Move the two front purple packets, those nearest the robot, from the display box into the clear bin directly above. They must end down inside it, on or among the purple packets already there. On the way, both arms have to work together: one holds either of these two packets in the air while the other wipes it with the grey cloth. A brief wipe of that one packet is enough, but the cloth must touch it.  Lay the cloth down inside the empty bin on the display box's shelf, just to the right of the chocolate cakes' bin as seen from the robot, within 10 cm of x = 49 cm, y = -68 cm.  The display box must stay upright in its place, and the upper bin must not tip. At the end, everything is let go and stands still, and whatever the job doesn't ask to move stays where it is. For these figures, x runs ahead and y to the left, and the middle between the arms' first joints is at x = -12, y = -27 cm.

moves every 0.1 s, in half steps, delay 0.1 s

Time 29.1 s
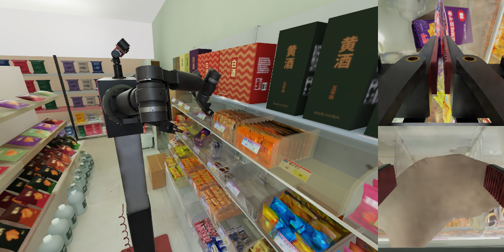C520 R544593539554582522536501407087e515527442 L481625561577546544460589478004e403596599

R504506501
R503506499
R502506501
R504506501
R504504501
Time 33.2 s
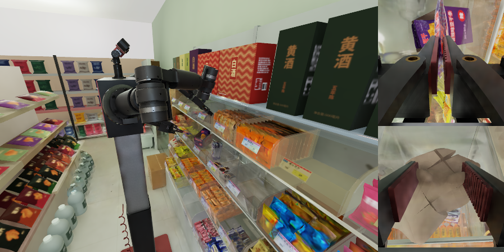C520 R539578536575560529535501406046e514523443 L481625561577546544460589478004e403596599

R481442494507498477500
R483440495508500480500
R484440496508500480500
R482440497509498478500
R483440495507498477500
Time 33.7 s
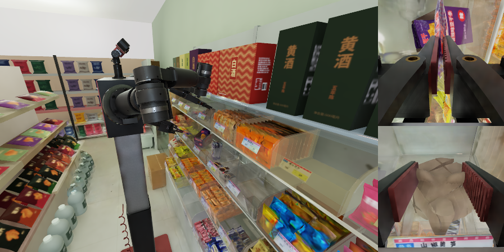C520 R534561534585540533536501407046e510519446 L481625561577546544460589478004e403596599

R481438494507500477500
R481438494509500478500
R488464497505500487500
R496488500
hold
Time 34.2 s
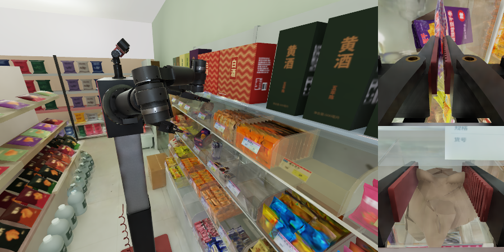C520 R531552534589529535536500407046e507516447 L481625561577546544460589478004e403596599

hold
hold
hold
hold
hold
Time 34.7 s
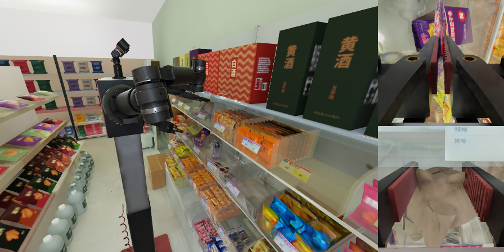C520 R531552534589529534536500407046e506516447 L481625561577546544460589478004e403596599

hold
hold
hold
hold
hold
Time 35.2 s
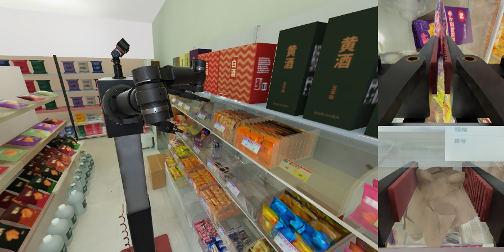C520 R531552534589529534536500407046e506516447 L481625561577546544460589478004e403596599

hold
hold
hold
hold
hold
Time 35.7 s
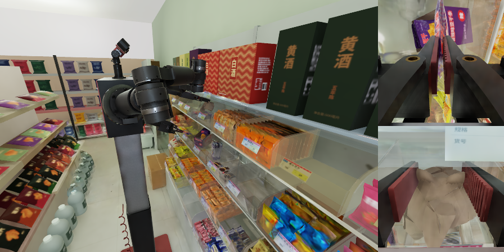C520 R531552534589529534536500407046e506516447 L481625561577546544460589478004e403596599

hold
hold
hold
hold
hold
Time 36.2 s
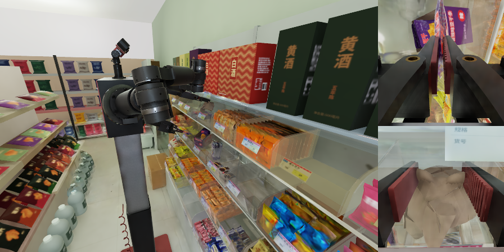C520 R531552534589529534536500407046e506516447 L481625561577546544460589478004e403596599

hold
hold
hold
hold
hold
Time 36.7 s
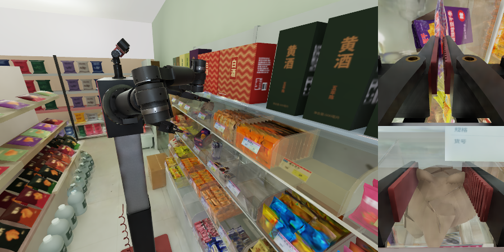C520 R531552534589529534536500407046e506516447 L481625561577546544460589478004e403596599

hold
hold
hold
hold
hold
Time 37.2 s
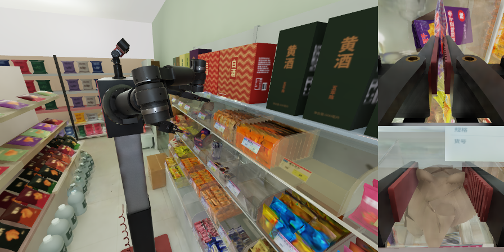C520 R531552534589529534536500407046e506516448 L481625561577546544460589478004e403596599

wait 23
R482502491500500506500e497498501
R438504467496502522500e489490506
R388500442490502537500e476482512
R360490429485500543500e468476515
R367482429484496539500e471478514
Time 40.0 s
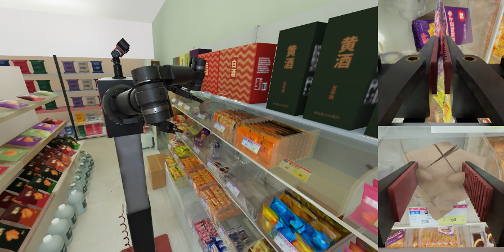C520 R512552523581550530534502406046e503514449 L481625561577546544460589478004e403596599

R409480448488494525500e479484509
R461488478494496510500e492494503
R491496496
hold
hold
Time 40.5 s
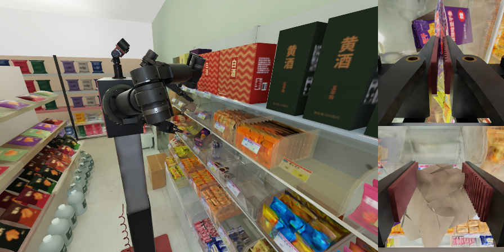C520 R500550516574560529536500407046e500511451 L481625561577546544460589478004e403596599

hold
hold
hold
R501508507e504504500
R504532523499494502500e510514497
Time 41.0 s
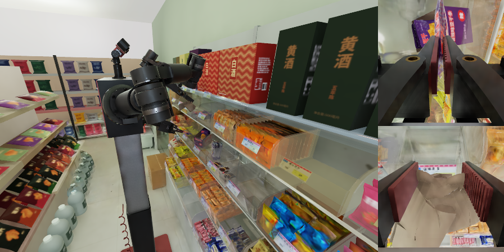C520 R500551518574560530537501407046e501513450 L481625561577546544460589478004e403596599

R506562545496486505500e517526494
R508592559493480508500e523538490
R507614568492478510500e526546489
R505630567492478510500e525552486
R503640564492476510500e526556484
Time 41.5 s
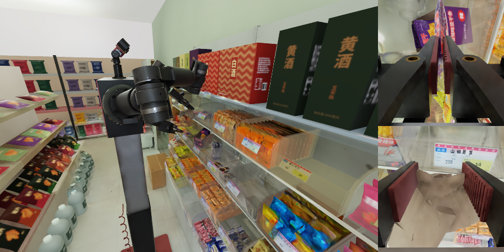C520 R501577535563567540555499416046e505522448 L481625561577546544460589478004e403596599

R498642553493476512500e526554483
R496632542493478512500e523550481
R494614530494482510500e517544483
R494590519497486507500e514534486
R494556509499492504500e508520490
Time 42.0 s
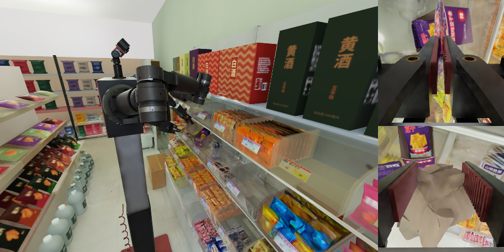C520 R500605544549574546568500427046e509532445 L481625561577546544460589478004e403596599

R499524502e504508495
R500506500
hold
hold
hold
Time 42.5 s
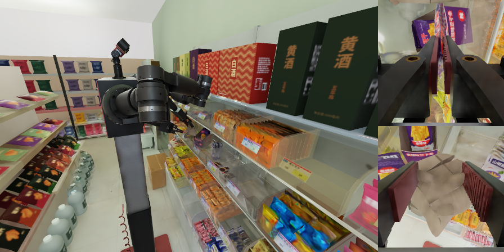C520 R500607544549574546568500427046e510534444 L481625561577546544460589478004e403596599

hold
hold
R497502512502498501500e497502501
R494508543504494501500e486508507
R491516576506490500500e468516515
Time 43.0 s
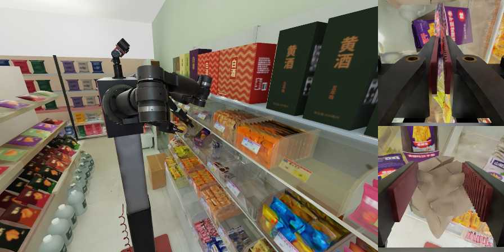C520 R500608548548573548570501429046e508535445 L481625561577546544460589478004e403596599

R490526600507488499500e453522520
R492532607508486497500e445524523
R492534600507484494500e444522521
R494534584506484491500e448520518
R495530561505488493500e456516513
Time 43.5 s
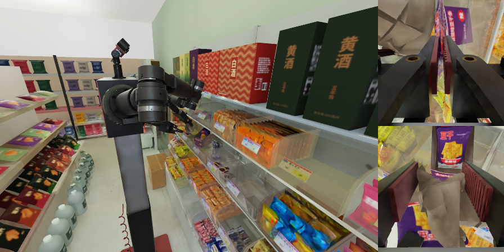C520 R499615573544568559579501439046e498539449 L481625561577546544460589478004e403596599

R497520533501494496500e473510509
R499508513e488504504
R497502503
hold
hold
